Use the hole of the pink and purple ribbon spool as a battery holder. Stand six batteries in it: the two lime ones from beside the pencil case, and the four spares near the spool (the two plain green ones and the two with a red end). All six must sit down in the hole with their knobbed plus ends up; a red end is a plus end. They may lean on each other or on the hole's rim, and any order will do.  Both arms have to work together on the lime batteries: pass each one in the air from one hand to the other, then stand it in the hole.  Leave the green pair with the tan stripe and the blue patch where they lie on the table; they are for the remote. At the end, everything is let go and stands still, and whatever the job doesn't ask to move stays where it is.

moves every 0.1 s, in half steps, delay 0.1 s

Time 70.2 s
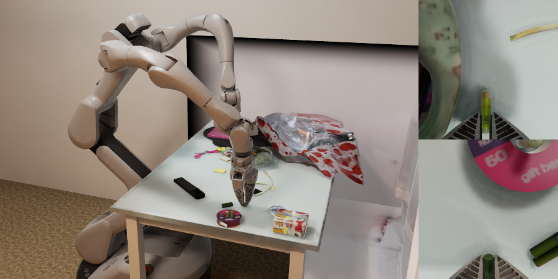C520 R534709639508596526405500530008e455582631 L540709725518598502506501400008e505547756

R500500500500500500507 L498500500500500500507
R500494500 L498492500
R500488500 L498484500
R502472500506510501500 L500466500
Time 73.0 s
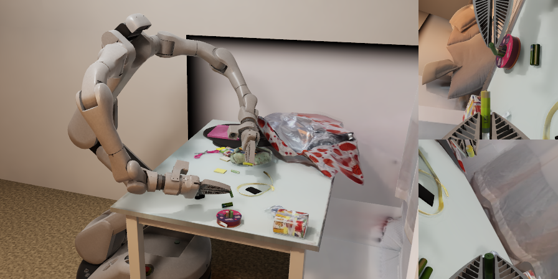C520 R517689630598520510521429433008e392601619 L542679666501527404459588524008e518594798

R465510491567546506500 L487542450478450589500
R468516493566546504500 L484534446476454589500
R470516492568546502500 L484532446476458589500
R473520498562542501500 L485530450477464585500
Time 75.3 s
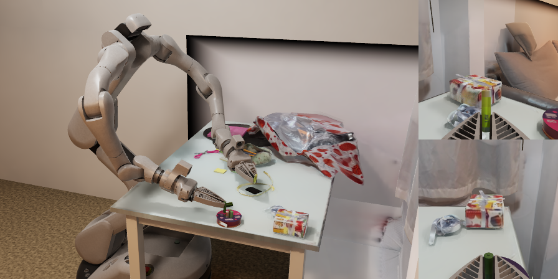C520 R514695612590528467465500406008e394606620 L544687649533517407406500467008e507621792

R506516501
R500522502498496500500
R503520505500494502500
R503518505
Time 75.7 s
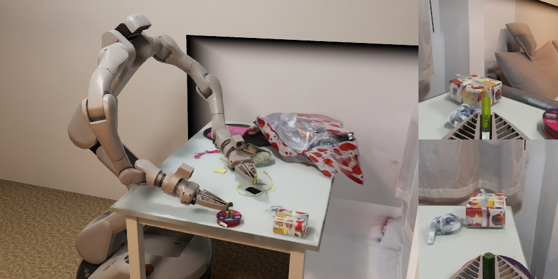C520 R515698612591528470468501405008e396608620 L544687649533517407406500467008e507621792

R503514503
R503514503500496500500
R505512503
R504508501
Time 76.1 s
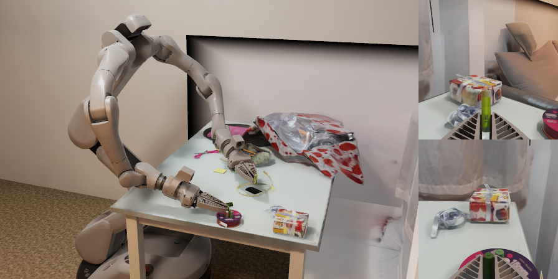C520 R516701613592528471470501405008e397610621 L544687649533517407406500467008e507621792

R505506503
R502504502
hold
hold
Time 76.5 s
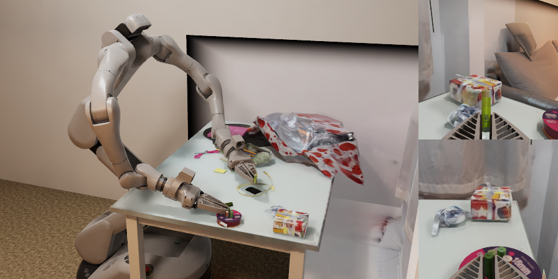C520 R516702613592528471470501405008e398611621 L544687649533517407406500467008e507621792

hold
hold
R502500500498498500514
R502500500498498500506
hold
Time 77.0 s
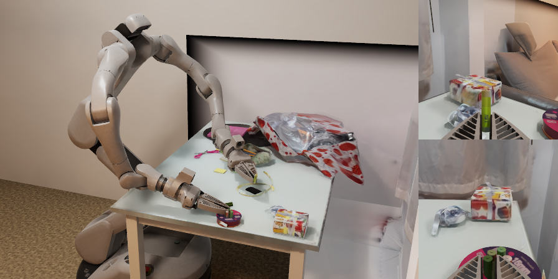C520 R516702613592528472470500404017e398611621 L544687649533517407406500467008e507621792

hold
hold
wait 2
R493496504
R487494505
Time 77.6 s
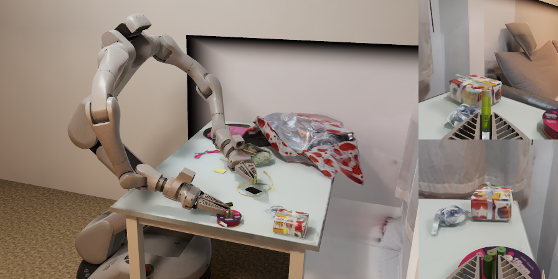C520 R517701613592528472471500404015e397610621 L544687649533517407406500467008e507621792

R471476506504498499500
R460458513505494497500
R497440544511476496500
R541428577517460494500
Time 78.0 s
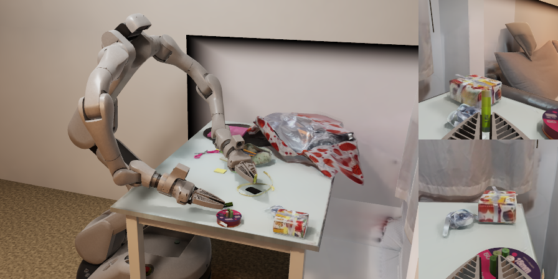C520 R512695620594528483481505402015e392605620 L544687649533517407406500467008e507621792

R574428580522462495500
R587440584523466501500
R591452581526470509500
R591458571527472513500
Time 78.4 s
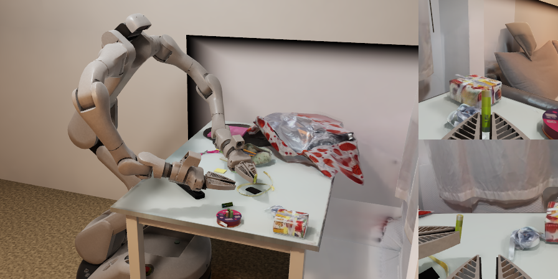C520 R528685638594531513506523403015e392598618 L544687649533517407406500467008e507621792

R573468544521482512500e550472485
R550484522513490512500e547474488
R534482507505494505500
R515490501
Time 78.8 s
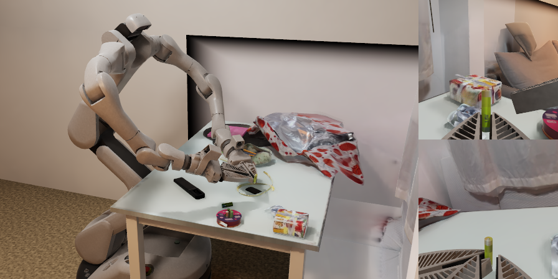C520 R538681645590535526514534407015e398594616 L544687649533517407406500467008e507621792

hold
hold
hold
R512498497500500500509
R524496499500500500509
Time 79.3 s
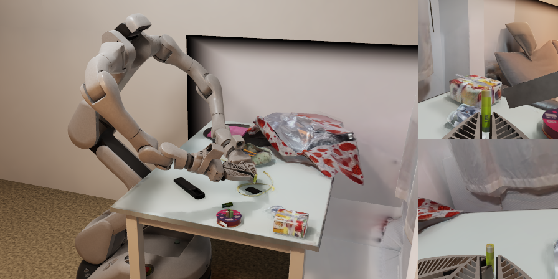C520 R539681645590536526513534407017e400593616 L544687649533517407406500467008e507621792

R533494501500500498507
R533496503
R521500504
R513502503e522492497
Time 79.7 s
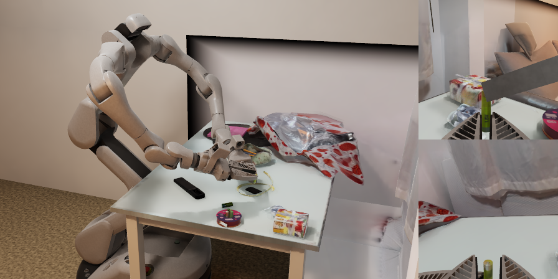C520 R545680645590535526514534407023e404593615 L544687649533517407406500467008e507621792

R506502501e516492499
R509492502
R504494499
R502496498
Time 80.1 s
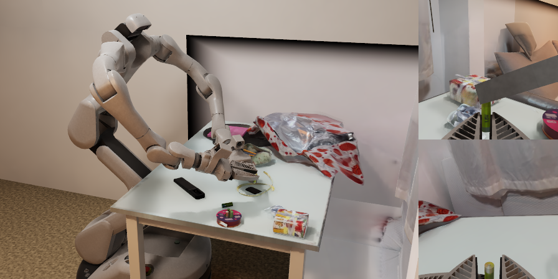C520 R546681645590535526514534407023e407593615 L544687649533517407406500467008e507621792

R502498498
hold
hold
hold
hold
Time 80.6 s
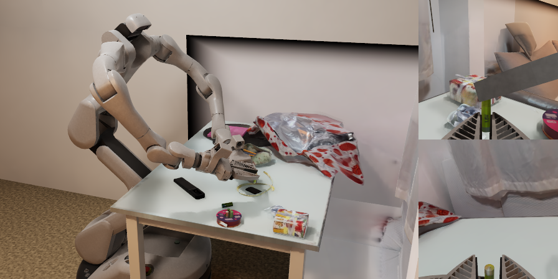C520 R546680645590535526514534407023e407593615 L544687649533517407406500467008e507621792

R500500500500502500495
R500500500500500500495
R498500502500500500494
R498502500500500502494
R498502500500500502495
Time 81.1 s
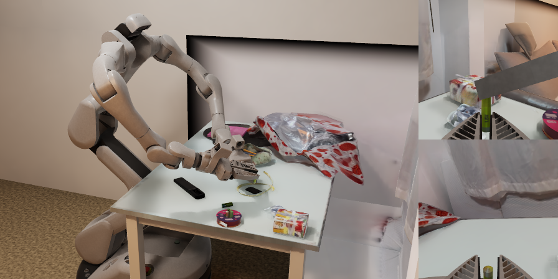C520 R546680645590535525513534407014e407593615 L544687649533517407406500467008e507621792

R500500500500500500495
R500500500500500500495
R500500500500500500495
R500500500500500500495
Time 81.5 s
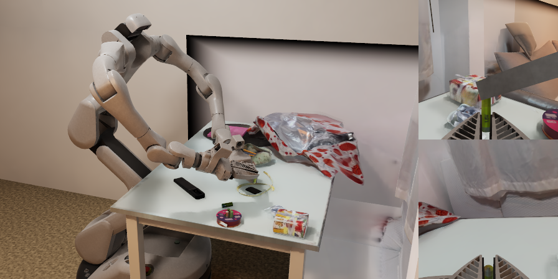C520 R546680645590535526513534407009e407593615 L544687649533517407406500467008e507621792

R500500500500500500495
R500500500500500500495
R500500500500500500507
hold
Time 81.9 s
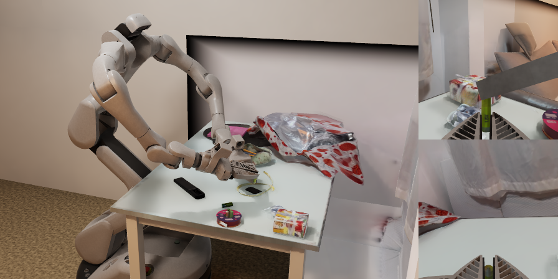C520 R546680645590535526513534407009e407593615 L544687649533517407406500467008e507621792

hold
hold
L502500500500500500516
L502500500500500500516
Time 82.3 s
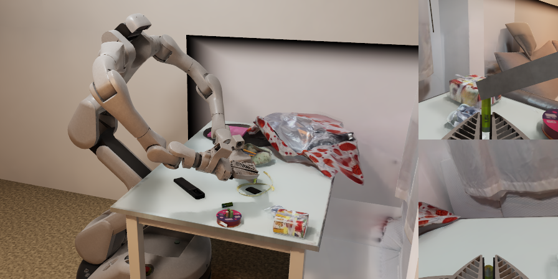C520 R546680645590535526513534407009e407593615 L544687649533517407406500467014e507621792

L500500500500500500511
L502502502
L502500502
L500500500
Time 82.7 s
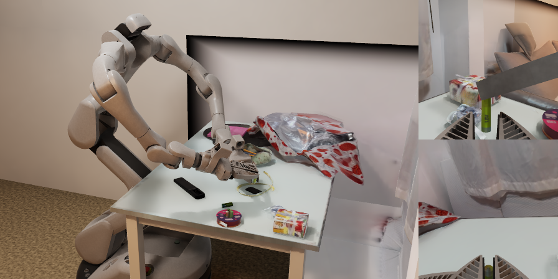C520 R546680645590535526513534407009e406593615 L544687649533517407406500467024e507620793

hold
R500500492496504499500 L497500507
R502500481491506498500 L495498513
R486500472484512493500 L491492535505504503500
R471502461477520489500 L485486552509508504500
R446506467481522490500 L484478577533522520500
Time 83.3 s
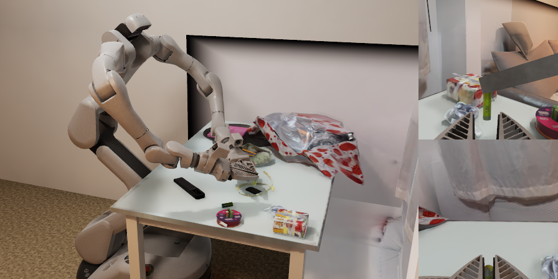C520 R544680638593533513506522403009e404593615 L541685654529519406405499470024e510613800

R428510477486520491500 L475474593555534535500
R420512480491520494500 L488460607562524542500
R419514485493518495500 L489470611564510543500e520364535
R419516485493518497500e475508505 L482484616568500541500e515394501
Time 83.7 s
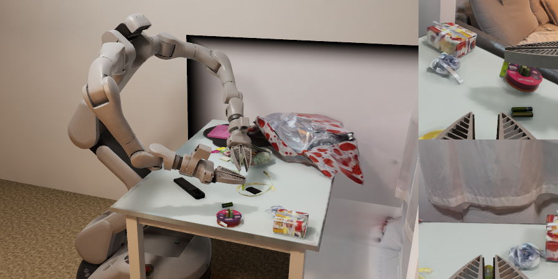C520 R529682634596529497493513401009e398595616 L535682673502560420404478481024e517589811

R449514490498510500500e490502502 L481500584547498527500
R454510495498508498500 L480500590553496526500
R442510486494512499500 L478514619569484528500
R424526481495516503500 L484516634578480522500
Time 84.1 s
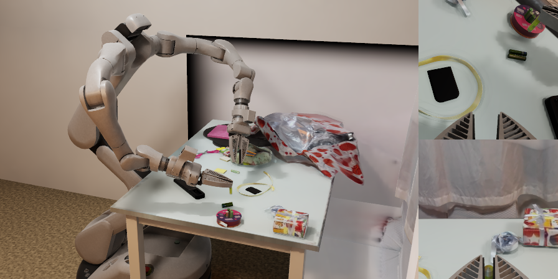C520 R517685631595528487484509402009e394597617 L529685694488587451414467462024e519575806

R430530478491514504500 L494534624570470510500
R436530479489510504500 L507546609561462497500
R455524481491506504500 L514558577543454483500
R472516485493504504500 L521558542527454472500
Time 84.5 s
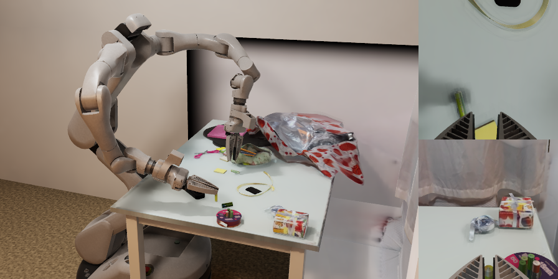C520 R504690627593530478476502403009e391599618 L529696717495599490430489430024e520568794

R491506494 L504542518511470477500
Re487506505 L495526505503484485500e500490490
Re489506504 L497512503501494494500e499482488
R493504504 L507492492
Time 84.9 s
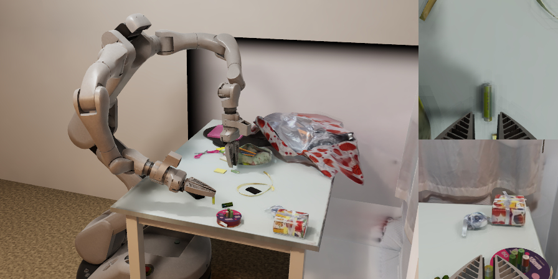C520 R504691625592530476475500403009e389599619 L529702720507600496441501419024e520569792

R497500505 L503496495
hold
hold
hold
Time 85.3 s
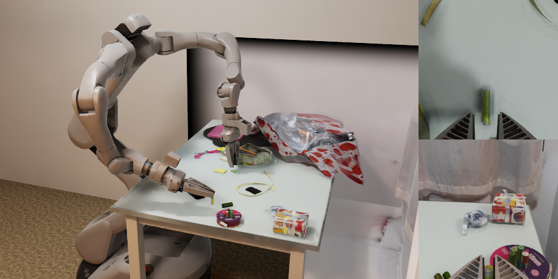C520 R503691626592530476475500403009e389599619 L529702719507600495441501419024e520566790

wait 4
Le497476486
Le493452469
L509490492e487438458
L509492494e484438452
L506496501e482444453
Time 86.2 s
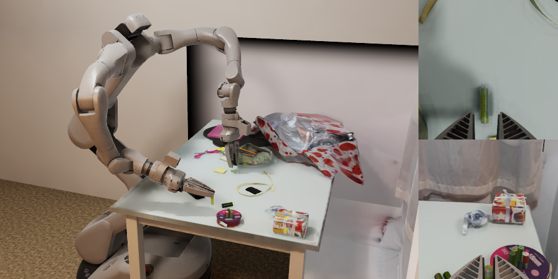C520 R503691626592530476475500403009e389599619 L528702719507600495440500420024e519560786

L507498505
L509500506
L502504510
L502502508
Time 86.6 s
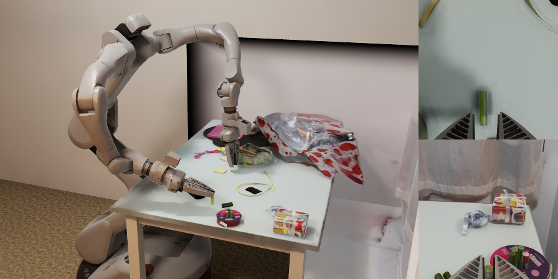C520 R503691626592530476475500403009e389599619 L529702719507600495440501420024e518556782

L503500503
hold
hold
hold
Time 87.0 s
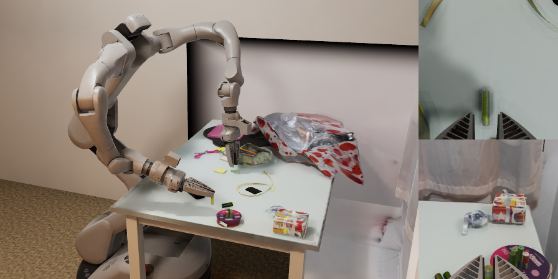C520 R503691626592530476475500403009e389599619 L529702719508600495441501420024e517555781

hold
hold
R506500491 L498512500
R510500479500504500500 L498524500
R523498452500510500500 L498532502
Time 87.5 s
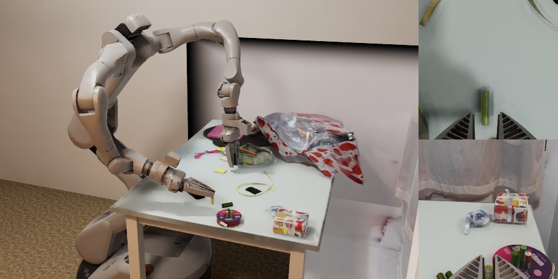C520 R504691625592530476475500403009e389599619 L529703719507600495441500419024e517556780

R534498440500512500500 L500534502
R547496441500510500500 L500526502
R552496446500510500500 L500518502
R545498462498508500500 L502510502
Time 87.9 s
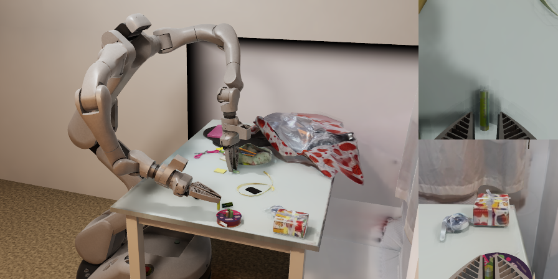C520 R511692613590531469467501406009e392600618 L528708719507600495441500419024e518558779

R532504479 L504506501
R516514488500500500500 L504504501
R507520494500496500500 L502504502
R499524496500494500500 L502504502
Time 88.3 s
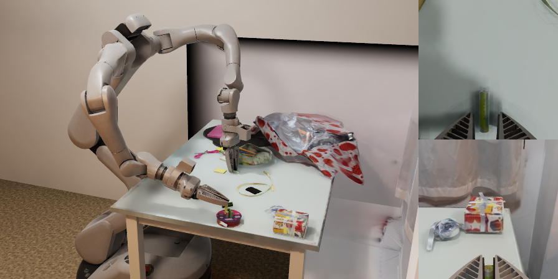C520 R515694611590531469468500405009e396601618 L528708719507600495441500419024e518559779

R499520494 L502504502
R496514491500498500500
R496508491
R497502486
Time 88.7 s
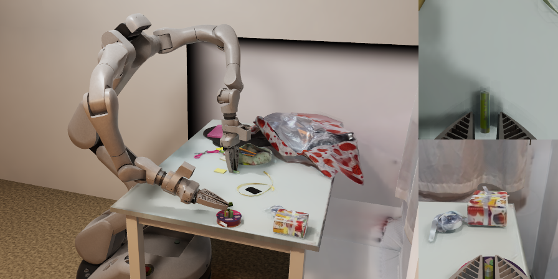C520 R515697611591531472471500404009e397603618 L529709720507600495441501419024e518559779

R497502486
R499502484
R501502484
R501502487500500500500
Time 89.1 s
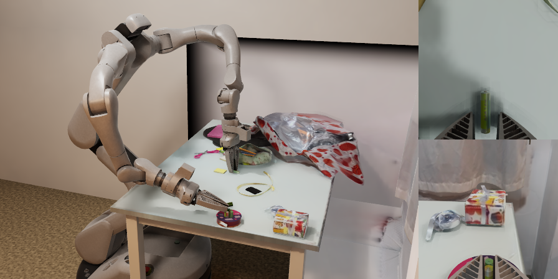C520 R515697609591531472471500404009e397603618 L529709720507600495441501419024e518559779

R504504489
R502506491500498498500e512504499
R501508496
R500506498
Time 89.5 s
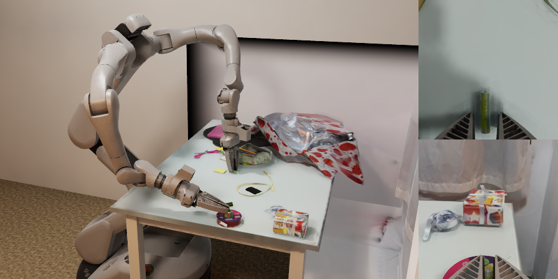C520 R516698608592530474472500404009e398603618 L529709720507600495441501419024e518559779

R499502496
R499500494
R499500494
R499500494
R499500496
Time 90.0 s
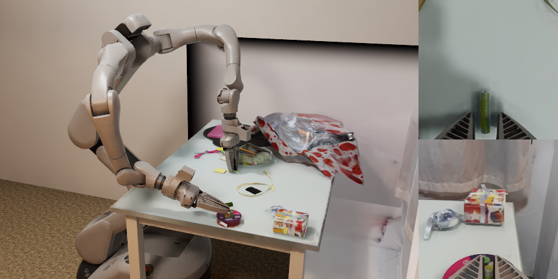C520 R516698608592530474472500404009e399604618 L529709720507600495441501419024e518559779

hold
hold
hold
hold
R500500498500500500514 L500500500500500500495
